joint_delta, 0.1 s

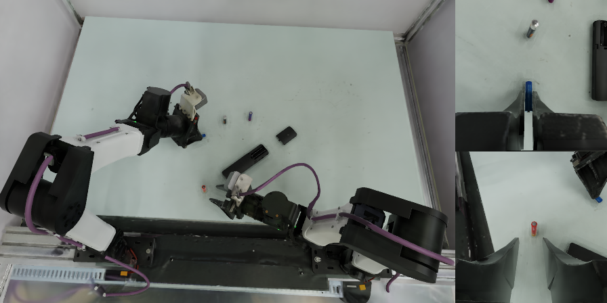R joints 67 98 17 68 0 1, 149 50 64, 37 90 -22, 92 -38 0, 34. L joints -19 97 44 6 29 12, 329 117 36, 40 -65 -65, -72 -66 22, 10. Camera -27 21 821, 36 1 -93, 5 -100 1

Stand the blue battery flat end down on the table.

R500500500500500500501 L445501645202428474490
